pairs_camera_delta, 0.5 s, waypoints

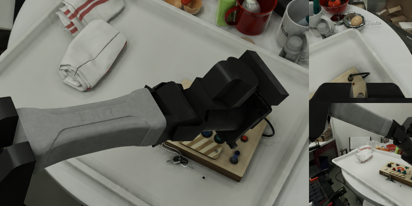R 166 46 822, 69 2 72, 45 77 -45, 0. Camera 817, 0 -52 -86

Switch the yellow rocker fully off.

position x=-44 y=-69 z=+3 rotation rx=+1.0 ry=+2.0 rz=-1.9
